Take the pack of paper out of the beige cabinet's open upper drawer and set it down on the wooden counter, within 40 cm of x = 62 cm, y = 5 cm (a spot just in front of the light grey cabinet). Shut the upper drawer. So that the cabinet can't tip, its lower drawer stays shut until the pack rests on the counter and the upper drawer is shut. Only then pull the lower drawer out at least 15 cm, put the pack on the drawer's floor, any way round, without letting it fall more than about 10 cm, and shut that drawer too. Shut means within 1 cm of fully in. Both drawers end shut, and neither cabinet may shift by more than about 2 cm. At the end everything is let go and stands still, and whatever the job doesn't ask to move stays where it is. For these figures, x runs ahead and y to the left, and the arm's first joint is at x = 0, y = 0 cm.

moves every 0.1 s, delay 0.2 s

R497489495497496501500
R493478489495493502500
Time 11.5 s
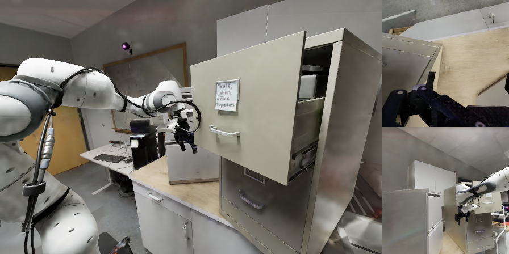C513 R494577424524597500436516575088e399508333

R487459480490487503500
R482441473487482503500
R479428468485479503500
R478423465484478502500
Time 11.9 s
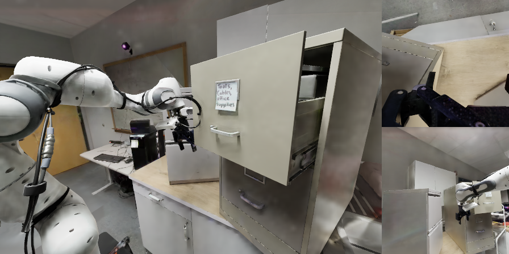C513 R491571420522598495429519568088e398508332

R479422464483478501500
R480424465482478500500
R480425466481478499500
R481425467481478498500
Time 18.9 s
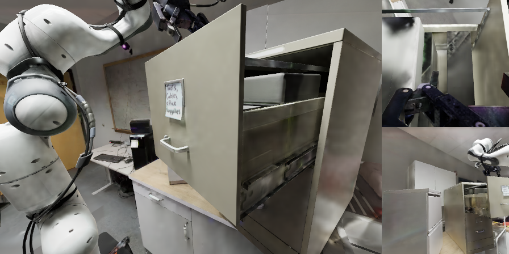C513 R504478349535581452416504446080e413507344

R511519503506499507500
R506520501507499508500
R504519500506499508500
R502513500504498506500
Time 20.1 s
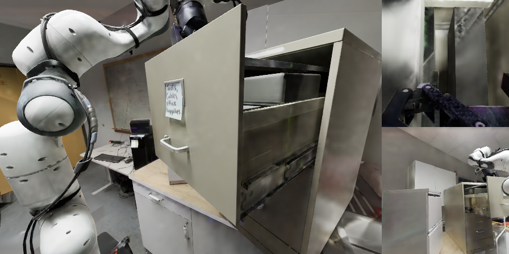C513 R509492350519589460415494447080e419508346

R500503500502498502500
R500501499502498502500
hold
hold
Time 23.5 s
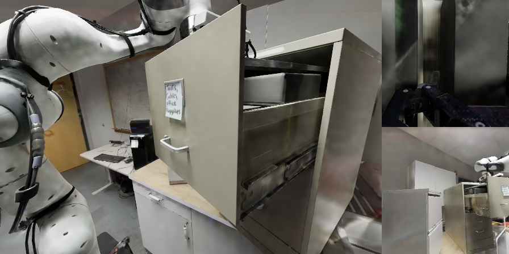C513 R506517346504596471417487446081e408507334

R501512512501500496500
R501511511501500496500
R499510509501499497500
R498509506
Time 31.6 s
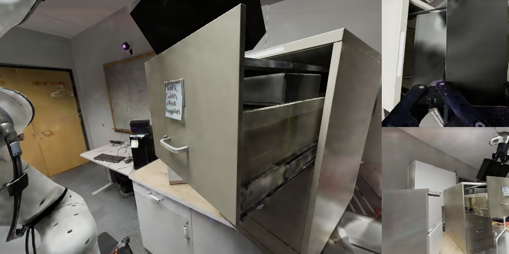C513 R492453350566573515443563447056e399509325

R474489572507478497490
R474491571506478497490
R473493570506478498490
R471494570506478499490
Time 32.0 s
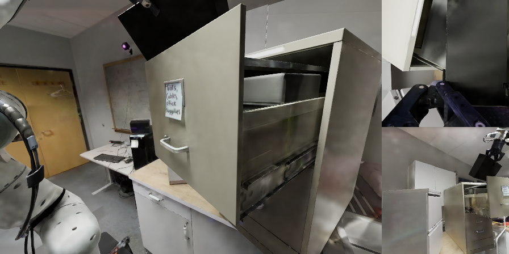C513 R484451365563572529454565439056e398509324

R471494570506478499490
R471498571505479500490
R472501573504479500490
R478509576502481501490
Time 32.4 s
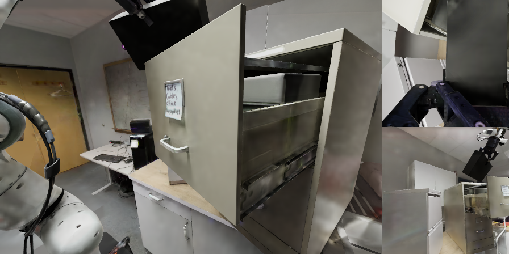C513 R475450380556572541467565432056e399509325

R483516578501482501490
R492529578498486502490
R499539575496489503490
R507550569494493504490
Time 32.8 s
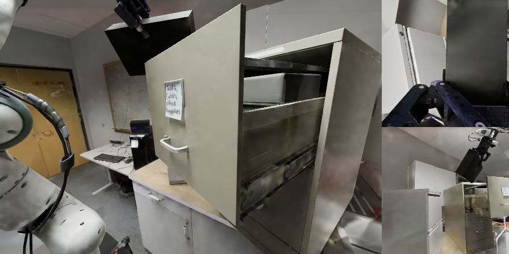C513 R468454397548574547479562424056e399509325

R513556564493497504490
R517561558492499504490
R519563553491501503490
R520565548491502503490
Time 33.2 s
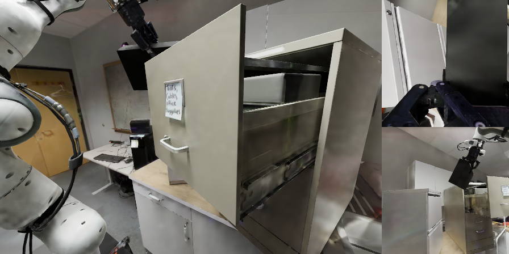C513 R469469414542581541482551416056e400508328

R520565545492502503490
R520567542493502503490
R521568539494503502490
R521569535494503502490
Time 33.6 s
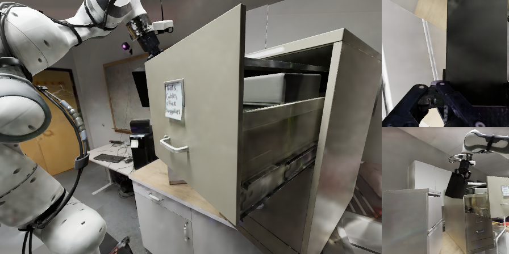C513 R476488426539588529481538409056e402508331

R521570532495503502490
R520571529495503502490
R521572526496503502490
R523572522497503502490
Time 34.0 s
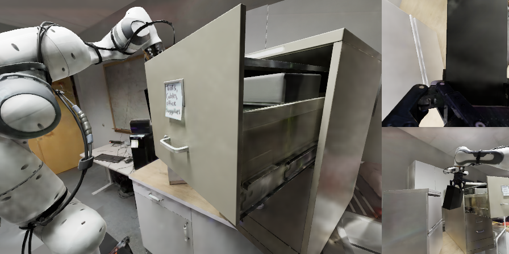C513 R483509436537591519481527406056e404507335

R524573518497503503490
R525573515497503503490
R525573513497503502490
R524573513497502502490
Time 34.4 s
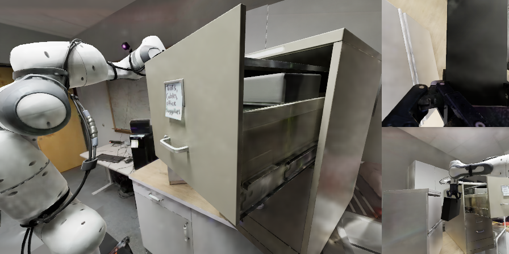C513 R490530443535593512481519404056e406507339

R523573512497502502490
R523572512497502502490
R523572511496502502490
R523572510496502503490
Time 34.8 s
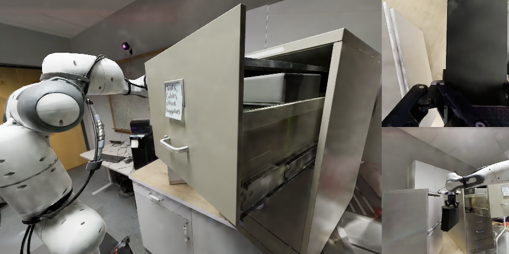C513 R499552449534594506482513402056e410507346

R523571510496502503490
R523570509496502503490
R522569508496502502490
R519566505496502502490
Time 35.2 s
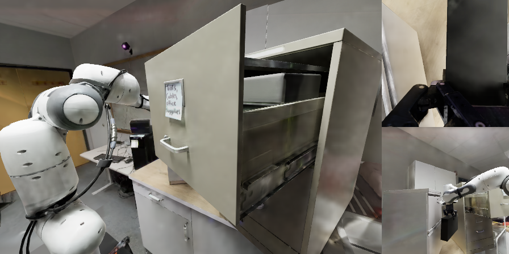C513 R506573455533594500483506402056e416509355

R516564502497503502490
R511560498498503502490
R507556495499504502490
R502552491500505502490
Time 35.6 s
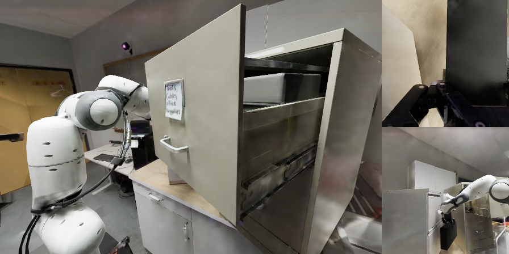C513 R514597460532595495485500401056e423513366

R498550488501505502490
R495543485501506502490
R494538484501506502490
R493523483502506502490
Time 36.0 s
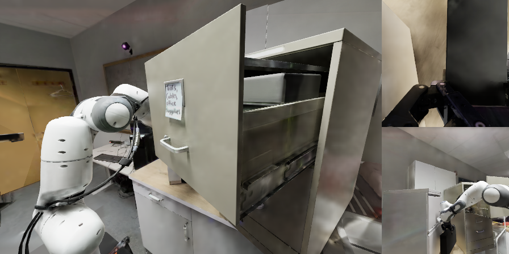C513 R516613462532595494487499401056e427516372

R494510482502506501490
R494500482502507501490
R493496481502507501490
R493495481502507501490
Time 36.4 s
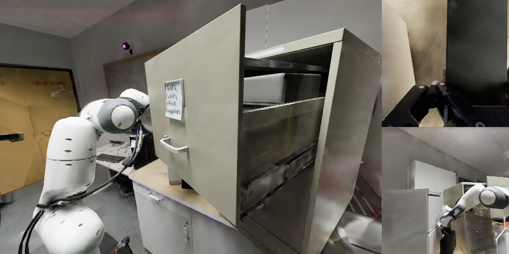C513 R516620463531595494487498401056e429518375

R493495481502507501490
R492496482501505501490
R491497484501504502490
R491499488
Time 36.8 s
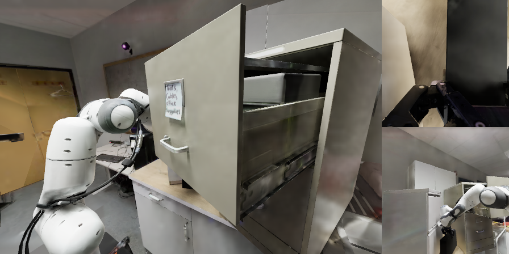C513 R517620461531595494484500401056e429518374

R492501493
R495502498
R497503501
R499502504
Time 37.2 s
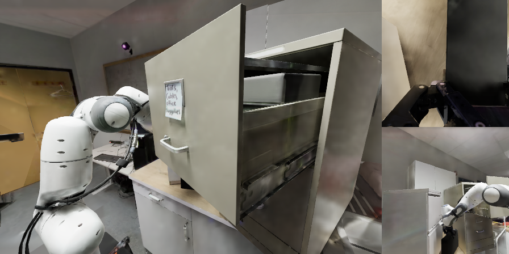C513 R515618457530595494481500402056e427516371

R501501505
R501500505
R502500504
R502500504
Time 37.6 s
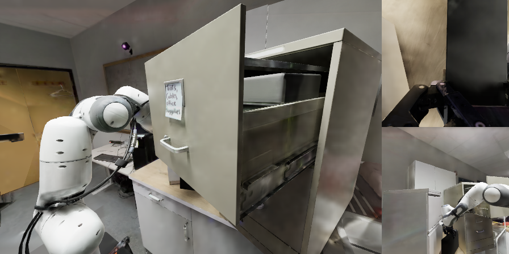C513 R514619457529595494480500402056e427515371

R502500504
R502510504499499497490
R503520504499499495490
R503529503498499494490
R503536499498500493490
R503535496498501494490
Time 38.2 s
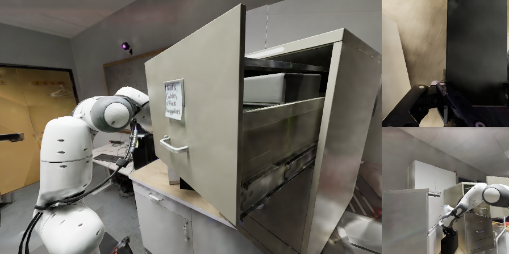C513 R514620458531595495481501402056e427516372

R503531495498501495490
R503524495499501496490
R503518495499501497490
R503511495499501497490
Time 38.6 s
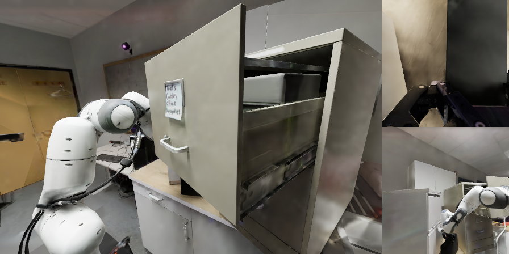C513 R514630459534594494482500402056e429518375

R503506494499501497490
R503505493499501497526
R503506493499500498526
R503506493499500498526
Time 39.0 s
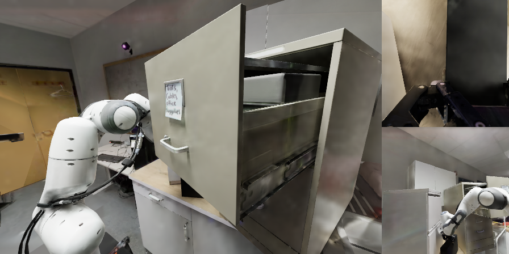C513 R514632460535593494482500402056e430519376

R500509492499501499519
R497515492498501500510
R494519492
R494518493
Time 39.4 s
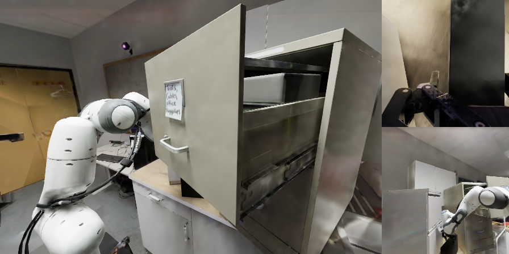C513 R516629460538592495482502402081e429518375

R496514495
R499508498
R501503500
R502499501
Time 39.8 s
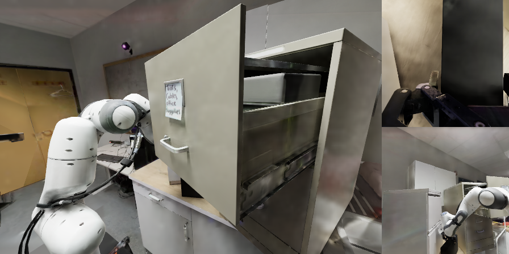C513 R514634458537593493481500402082e429519376

R501498501
R501498501
R501498501
R501498501
R501498501
R501498501
R501498501
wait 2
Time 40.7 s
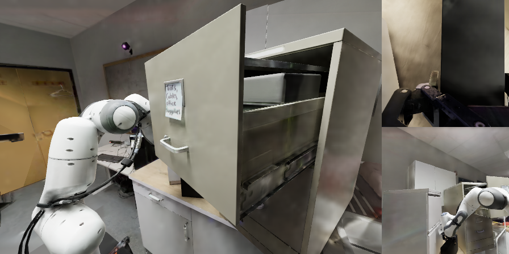C513 R515634458537593493481500402082e430519376

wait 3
R500485499
R500470499
R499454498
R497442497
